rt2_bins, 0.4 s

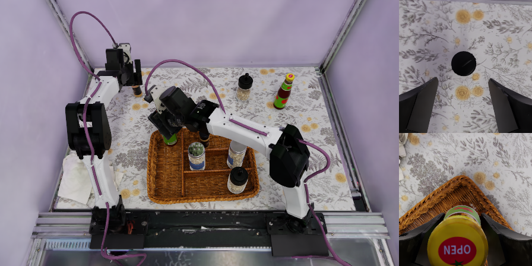R 298 139 190, 43 61 -67, 82 -58 0, 52. L 566 316 133, 77 2 -64, 3 -100 1, 73. Camera -183 2 953, 51 2 -86, 0 -100 -2

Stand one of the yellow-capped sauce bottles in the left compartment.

0 126 131 124 130 128 129 224 128 128 128 128 128 128 37
